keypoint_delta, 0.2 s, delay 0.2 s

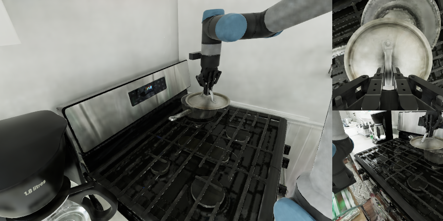R 168 271 667, 0 100 0, 84 0 54, 11. Camera 485, -3 47 88, 100 6 0

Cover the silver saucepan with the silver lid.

R501501559508500506489500494
